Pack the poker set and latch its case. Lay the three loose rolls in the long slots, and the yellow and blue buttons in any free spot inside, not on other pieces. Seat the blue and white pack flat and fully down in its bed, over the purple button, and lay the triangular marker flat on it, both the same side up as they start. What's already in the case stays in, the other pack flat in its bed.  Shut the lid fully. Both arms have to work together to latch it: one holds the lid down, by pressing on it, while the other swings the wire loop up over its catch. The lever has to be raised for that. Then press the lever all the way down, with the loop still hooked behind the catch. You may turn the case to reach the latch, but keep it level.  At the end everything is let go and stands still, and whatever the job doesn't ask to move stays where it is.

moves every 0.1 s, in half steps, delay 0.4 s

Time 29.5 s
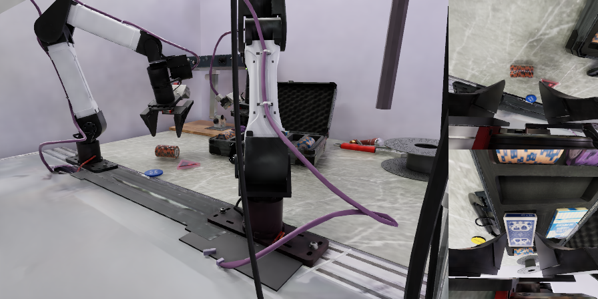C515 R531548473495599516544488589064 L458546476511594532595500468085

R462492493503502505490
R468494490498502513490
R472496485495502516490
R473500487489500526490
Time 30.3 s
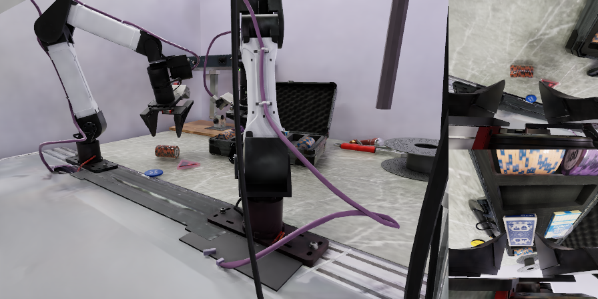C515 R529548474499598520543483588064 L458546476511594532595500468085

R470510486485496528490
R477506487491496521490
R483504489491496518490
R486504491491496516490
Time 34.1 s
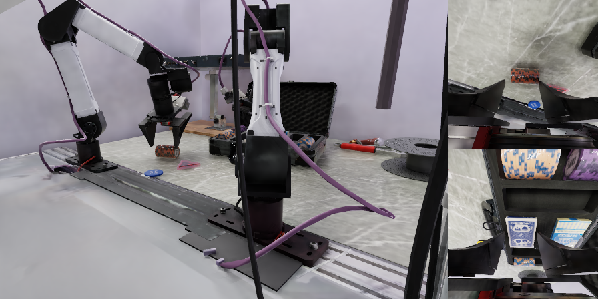C515 R528549474473596511545503589076 L456556476507595531595504468085

R522460414493512483500 L502502504
R526464416500514482500
R527476406501516481500
R527478440504514482500
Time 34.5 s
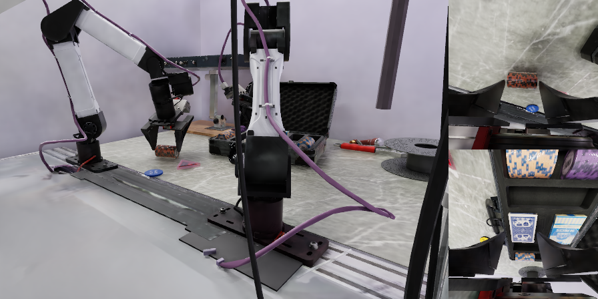C515 R528545469474596507545506589076 L458558477509595531595501469085

R533486446507514483494 L500498500502500499469
R535492446506514481494 L500498500500500500469
R535504421501516481500 L500498500500500500478
R533492442504514482500 L500498500500500500489
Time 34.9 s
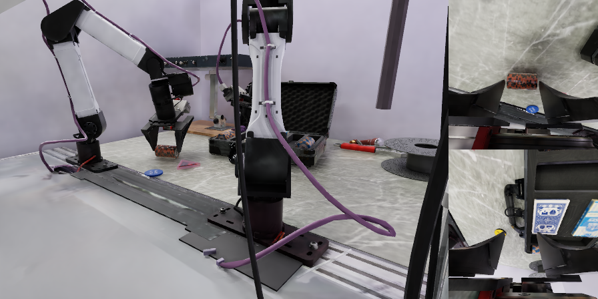C515 R528543456477597503548509587076 L457558477510595531595501469085

R532492449506514481500 L498498501500500500489
R532498445506514481500 L498498501500500500489
R533510421503516480500
R530500441502514483500
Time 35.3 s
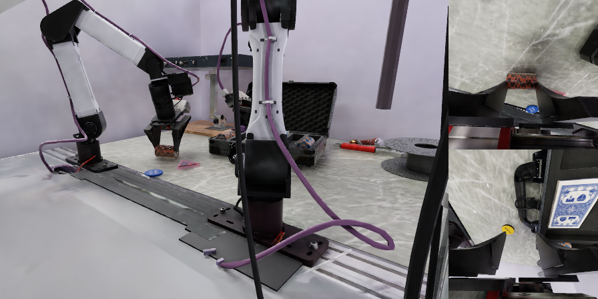C515 R530546443482598501553509584071 L458558477510594531595500469066

R533498446506514481500 L501474502500502500490
R531502447505514479500 L503450501500506500490
R528506449502512483500 L517432502502522499490
R524496469501510486500 L536420504503536496490
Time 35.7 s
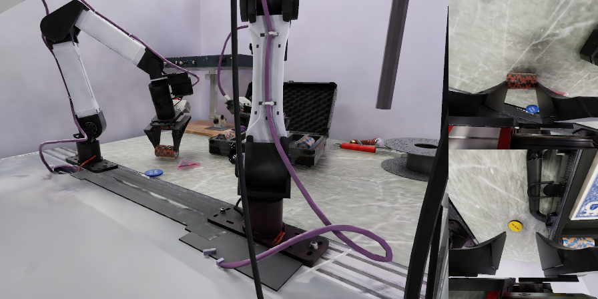C515 R532548434485599501557508582071 L458558477510594531595500469066

R523488497505508488500 L553426506502548495490
R522490500503506489500 L559436505501556497490
R520490499503506489500 L566446506499560498490
R519490497503506489500 L571456506498562501490
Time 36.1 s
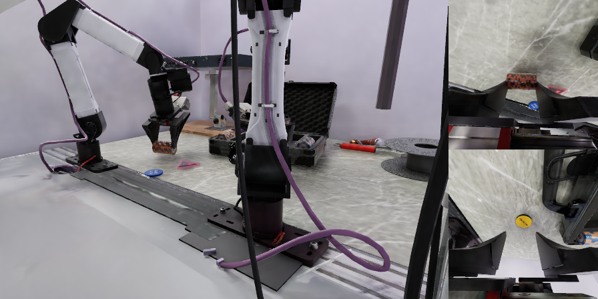C515 R533550426489599501560506580071 L458552477511595530593502462066

R517490498504504491500 L578462506500562500490
R510490497503504494500 L580462505499562498490
R505496497 L584462505501564497490
L584464505500564496490
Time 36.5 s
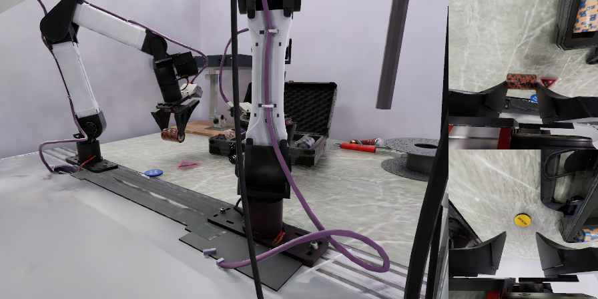C515 R534550426491600502561504579071 L465545478518594527582500442066

R498504496 L587466506500564496490
R499502498 L586470504500562496490
R497502499 L588470503499562494490
L588472503497564495490
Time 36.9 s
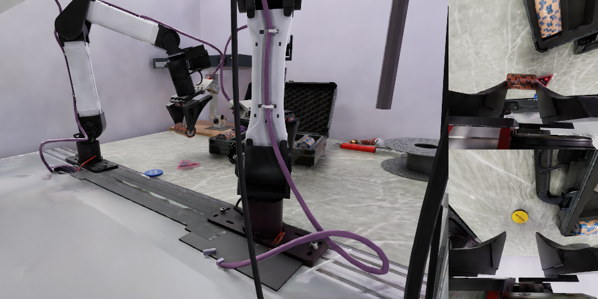C515 R536548426494600504563500578071 L476540479524595519559501419066

L588474503497564495490
L588474503497564495490
L587478502497564495490
L584478501497564495490
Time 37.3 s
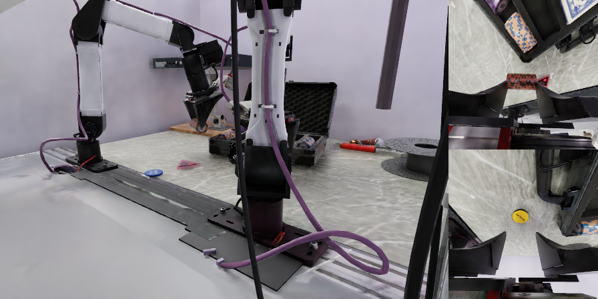C515 R536549426495600504563500577071 L487538480528595511534501406066

L583480499496564493490
L579482499494562494490
L559486496494548494490
L551488494495542496490
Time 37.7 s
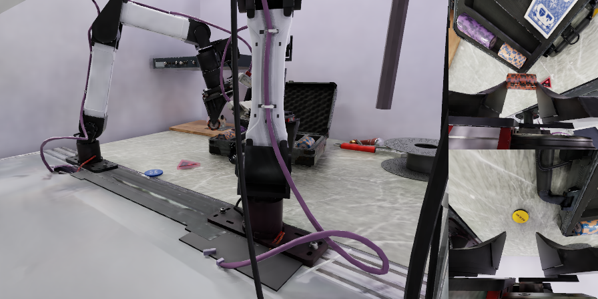C515 R536549426495600504563500577071 L499536482530595503505501400066

L543490491495538496490
L545488492495536496490
L545490492494532494490
L533490489494524494490
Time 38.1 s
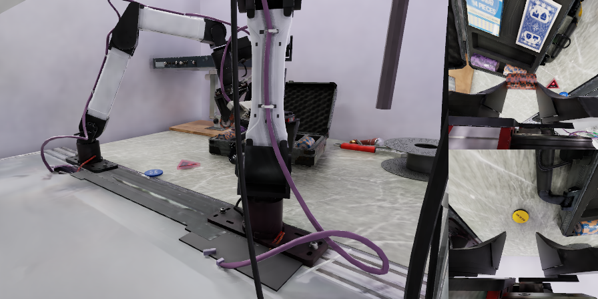C515 R536549426494600504563501577071 L507536483530595495483501401066

L528492490493520495490
L526494489493518495490
L533496489494520492490
L534500491494520492490
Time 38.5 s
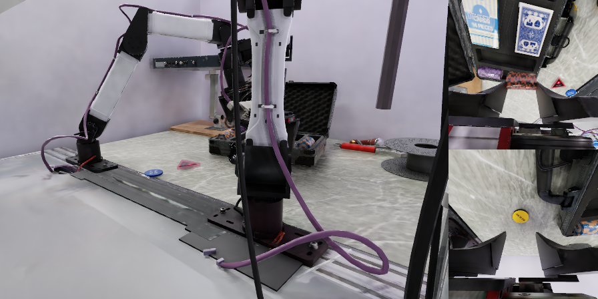C515 R536549426494600504563501577071 L513536484528596491467501405066

L531498490494518494490
L527492490494514492490
L522490491494508492490
L517488489494506492490
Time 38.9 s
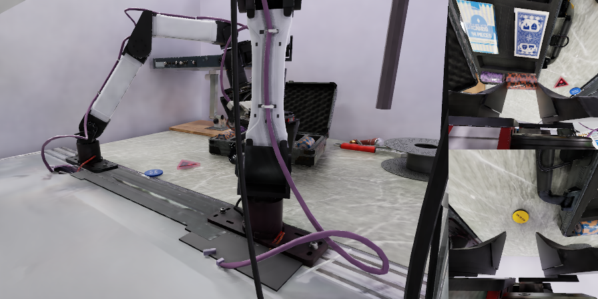C515 R536549426494600504563501577071 L514537484527596488460500408066

L517488489494504492490
L517486489494502492490
L517486489494502492490
L516488492494502494490
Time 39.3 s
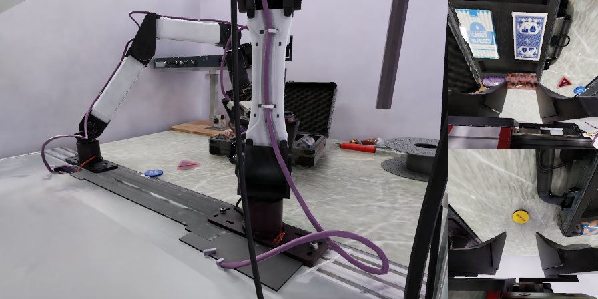C515 R536549426494600504563501577071 L515538484526596487456500410066

L514490493495502496490
L507498496
L500504496
L496506497
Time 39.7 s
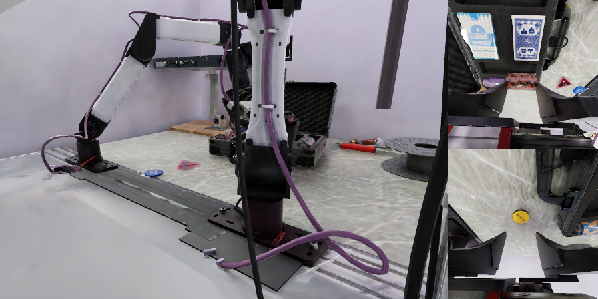C515 R536549426494600504563501577071 L516537483527595486455499410066

L497504499
hold
hold
hold
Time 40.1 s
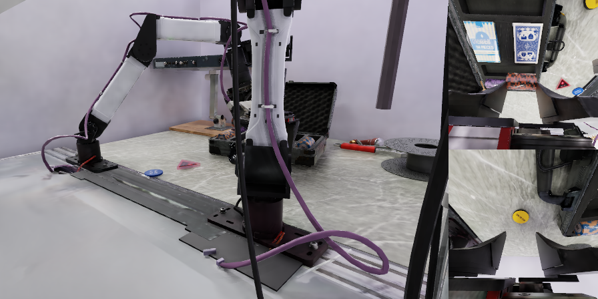C515 R536549426494600504563501577071 L518536483529594484455498411066

L498520501
L498536501
L498556501
L498560501502498499490
L506550503503498494490
L510542506504498491490
L508522507506498490490
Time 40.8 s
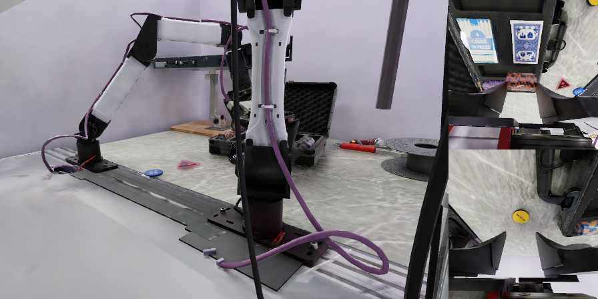C515 R536549426494600504563501577071 L517540483527595483455497411066

L503504505505496493490
R500518500 L503494505506496494490
R498536501 L503494505504496495490
R497554499 L502494508504496495490
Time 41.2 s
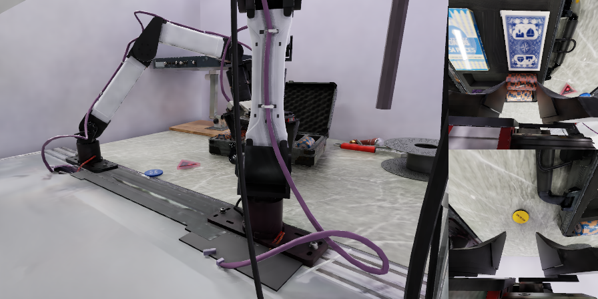C515 R536549426494600504563501577071 L516550482526595482454496411066

R497562504 L501494506506496494490
R500560509 L501494506504496495514
R500556513506500499500 L501494506505498497509
R500534518506500499500 L503494505504498498508
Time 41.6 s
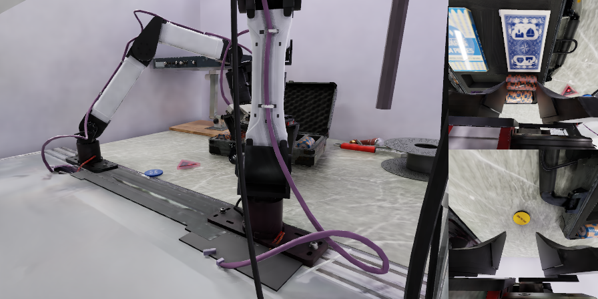C515 R536553425494600502563503577071 L516550482526595482454496411066

R500516518508500498500 L497496504
R500500518508500498500 L496470500
R499496512 L496442500
R499496507 L472438481500490500500
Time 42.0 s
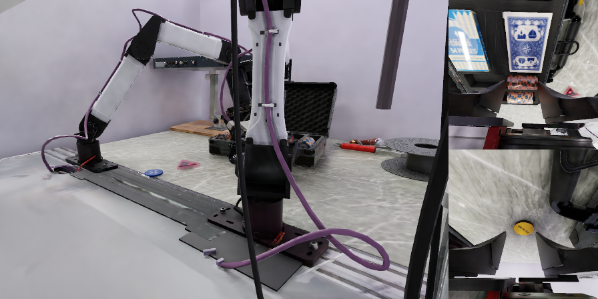C515 R536563424493600500563504577071 L517550483529594484455499411075

R498496505 L449446464499482498500
R499496503 L433468454498478501500
R499498503 L431488446498474501500
R500502500 L442504442499472498500
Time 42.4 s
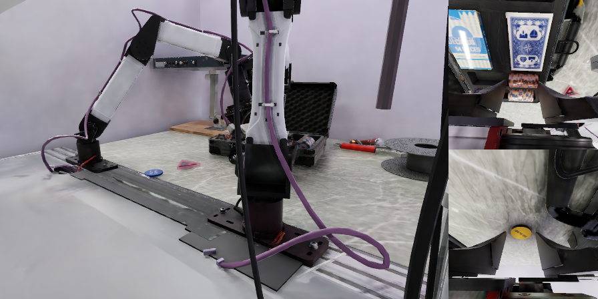C515 R536563425494600503563502577070 L517547483529594485456499410075

R500504500 L436520439497468499500
R500504500 L457516457499474498500
R501502502500500500466 L462510459500472496500
R501500502500500500466 L462510459500472496500
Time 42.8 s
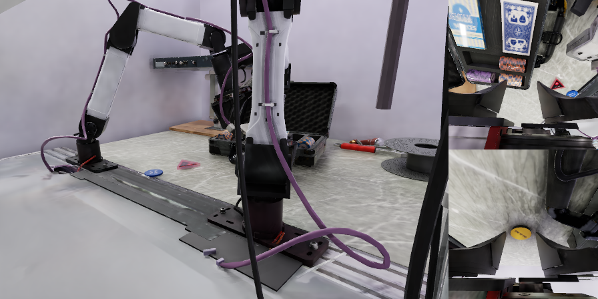C515 R536564425494600503563502578070 L505540476532594489467500405075

R500500500500500500476 L441518448499468498500
R500500500500500500489 L455514458499476498500
R500500500500500500489 L458512459498474496495
R500500500500500500489 L456516460500470496495
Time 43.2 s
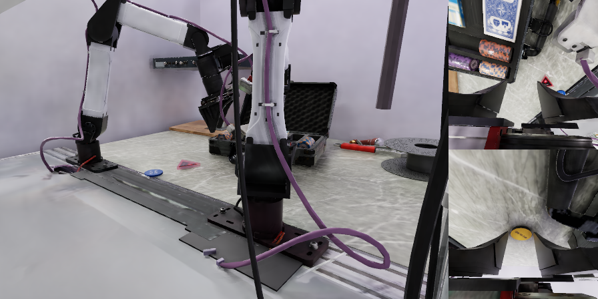C515 R536564425494600503563501578048 L496541470535594494480501402075

L439524449500468500500
L453518457500474500500
R500484500 L456514460499472498500
R501468502 L453518462499468498500
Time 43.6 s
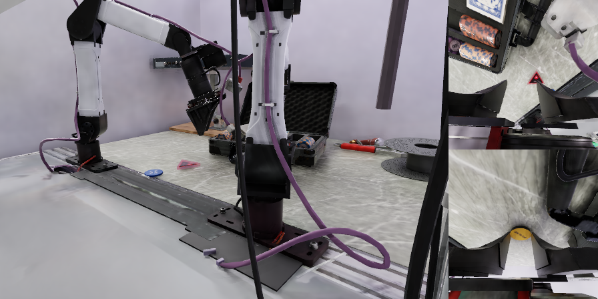C515 R536564425494600503563501578048 L488542463537593497490501400073

R502452504 L435526453501466502500
R501450506 L450520461501472502500
R505434522508496507490 L450520465501470502500
R508426532511494512490 L444524466502466504500
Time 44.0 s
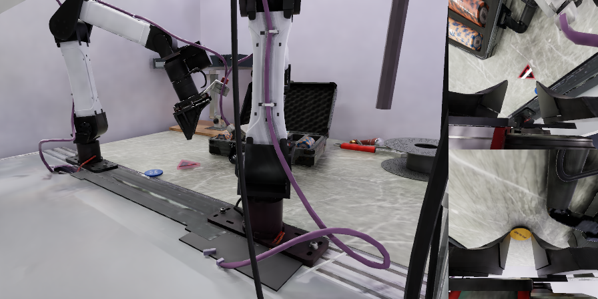C515 R536564425494600503563502578048 L478543455539592501504500400071

R511416542514490518490 L427530457505464504500
R511430533512492514490 L442522467505472504500
R512440539511490517490 L448520478505470504500
R513446550511486521490 L451522488506468506500
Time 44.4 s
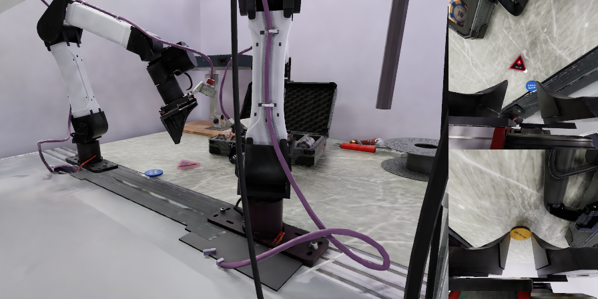C515 R535558427492600504562502578048 L470545448541591505516498401071

R518442568513484525490 L443526482506470508500
R522452581514484527490 L453524489506478508500
R520464580512482527490 L470520502509484509500
R516470577510482528490 L483518516511488508500
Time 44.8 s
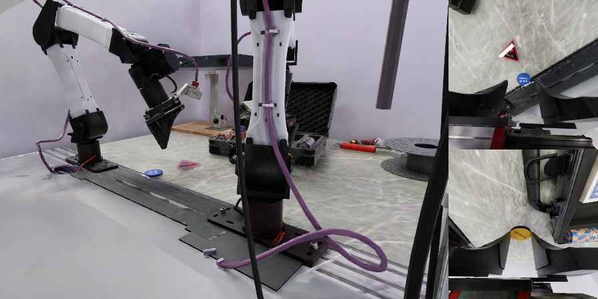C515 R537549434485598510560501580048 L463545441543590508527496404071

R514472578511482530490 L488516515511492508500
R513474572512484527490 L488516515511496508500
R510476562511486526490 L488516515512498510500
R507480548509486522490 L489516513510500511500
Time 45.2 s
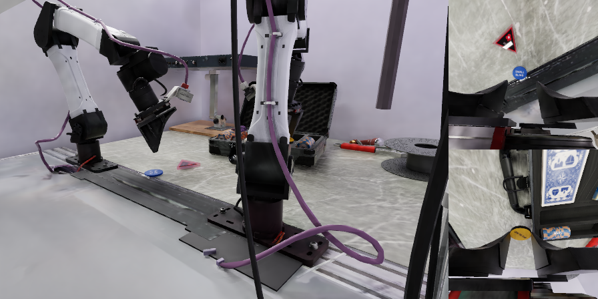C515 R542543448474595517555500583048 L458546437542590510534495406071

R501484531506490520490 L491514509506500508500
R501486524505492518490 L494508506505500504500
R501488520504492516490
R503488523505494513490
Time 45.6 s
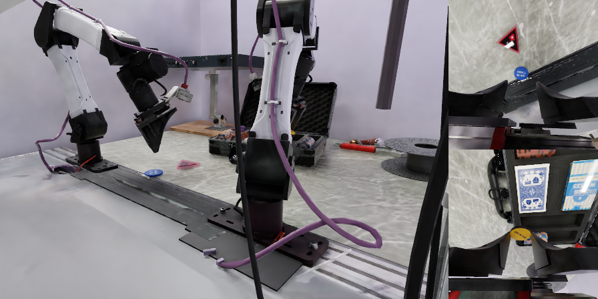C515 R546540459464591521551500586048 L458547439540591513536498407071

R504490520505494513490
R502490517504494512490
R504490516504496512490
R505490518506496511490
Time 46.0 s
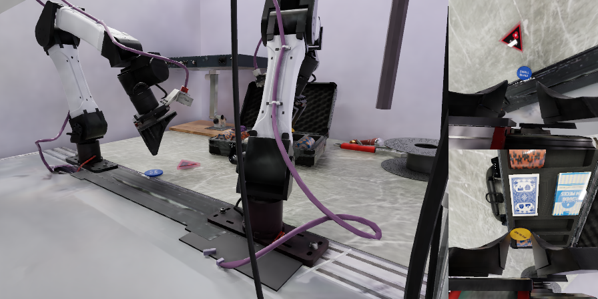C515 R546539464459589522548501588048 L457548440538591515536501407071

R506490515506496511490
R503492510503496510490
R503492505502498508490
R501494502501498506490
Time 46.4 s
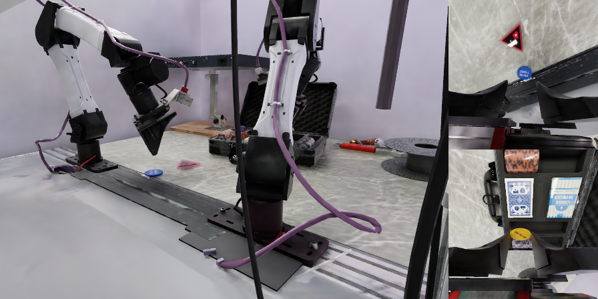C515 R547539467456587522546501589048 L457548440538591515536501407071

R500494500501498506490
R501494502503498505490
R501492502503498505490
R501494502
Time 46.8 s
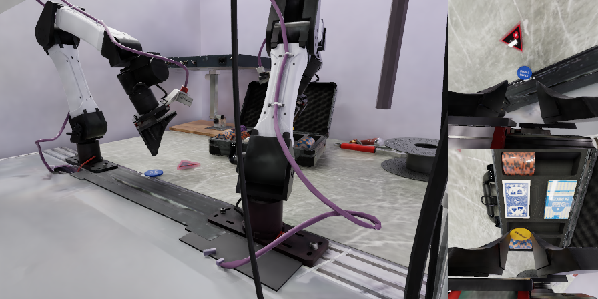C515 R547539468455586522546501589048 L457548440538591515536501407071

R503496501
hold
hold
hold
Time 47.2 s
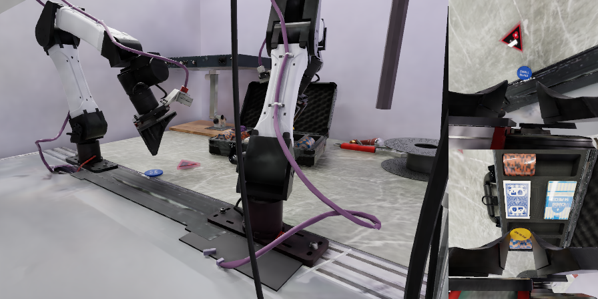C515 R547538468453586523545501589048 L457548440538591515536501407071

hold
hold
R500524500503500501490 L501518497
R502550499504500503490 L500534496
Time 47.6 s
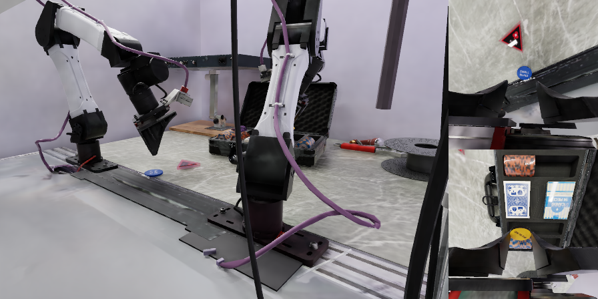C515 R547538468452585523545501589048 L457548440538591515536501407071

R503576496505500504490 L502554495
R506578499508500503490 L507560492
R509546509512500498490 L512558489497500495500
R508516516514500497490 L518552486496500493500
R505494518513500495490 L520530487495500491500
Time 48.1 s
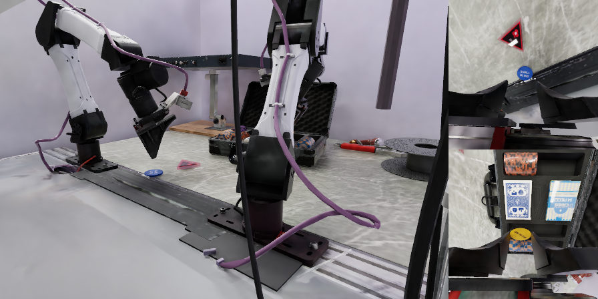C515 R547545466450584520545505589048 L455553440536592516535502407071

R503492510510500497490 L521512489495498491500
R500492504508500498490 L518498491495498491500
R498492501506500499490 L513496495496498493500
R500490500505500497514 L510498497
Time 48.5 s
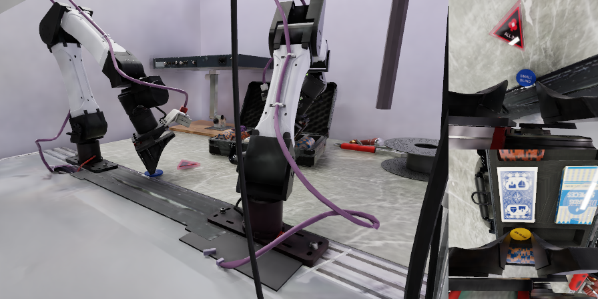C515 R548552467450583522545503589048 L455563440535592517535504406071

R500490500504500498512 L506498499
R500490500504500498510 L506498499
R500490500
R500492500
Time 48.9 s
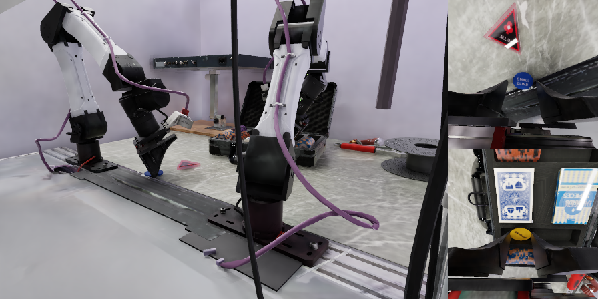C515 R548552467450583524545501589049 L456563439537592515535501406071

R500496500
L501504502
L499508503
R500476500 L499508503500500500466
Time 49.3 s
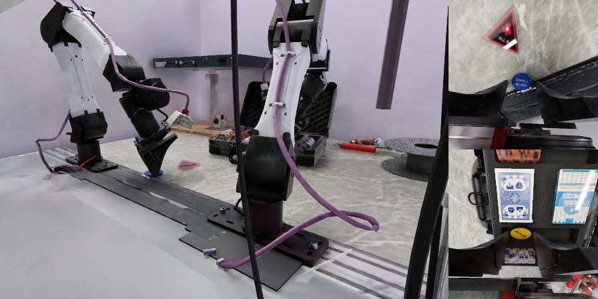C515 R548551467450583525545500589060 L457563438538591515536500407071

R500448500 L501506502500500500466
R505436509501510502500 L502502499498500501476
R513432520505520504500 L497504499501500502490
R527454526506534511506 L498478501501502502490
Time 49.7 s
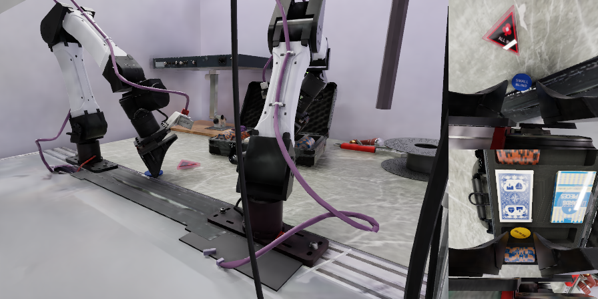C515 R548551467450583526545499589060 L457563439538591515536501407061

R542470532506546515506 L500452500501502502490
R554480537508550516509 L522432511502508499490
R558482546511550517505 L547414516503514492490
R549486546513542516500 L556420520503518489490
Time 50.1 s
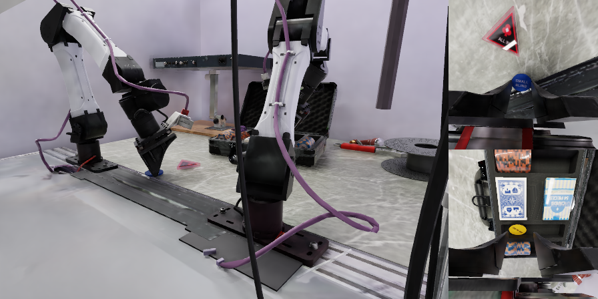C515 R549543470451582530549497587061 L457563438539591515536500407048

R546490548513538516506 L560436527504524491490
R546494548514536518505 L568448530505528493490
R550498548512536519500 L579452530504530491490
R538504539508528516500 L565462516503526492490
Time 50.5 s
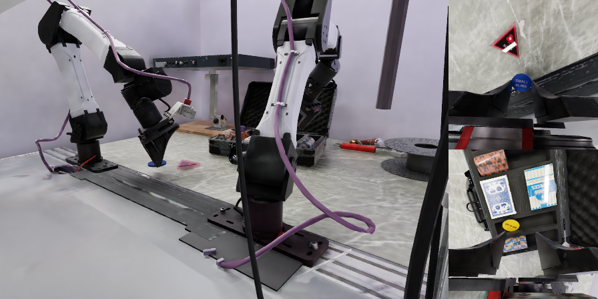C515 R557541472454578543568500574070 L462554440543589515534499406048

R540508538508526516505 L571466510502528490490
R542514541509526518505 L578466511501530488490
R549516546511530521500 L599460520499530485490
R543518538508524519500 L583464512499526485490
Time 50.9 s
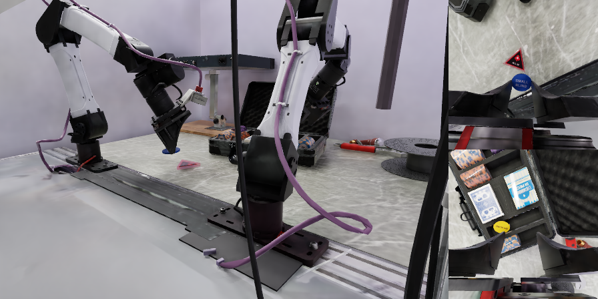C515 R563539477457572554578500562075 L471549447546587515527503404048

R546516539509524520500 L586464509498528483490
R547512541511524521500 L589464510498530483490
R552508547514528522500 L605462519500530482490
R544508540511522517500 L587464515498524483490
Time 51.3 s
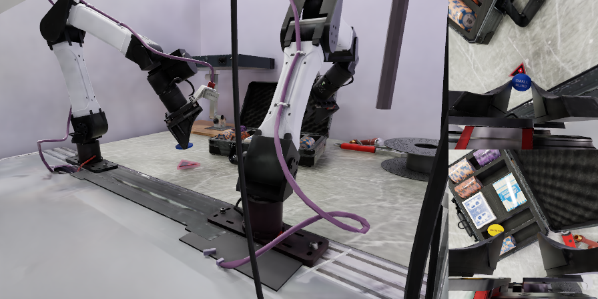C515 R568538480459567562585503552079 L480547452549586514519505402048

R547508541512522519508 L588464512499528480490
R547508543512522523508 L592464512499530480490
R555508548514524527506 L609462522500532478490
R548508540512520519500 L591464513499526480490
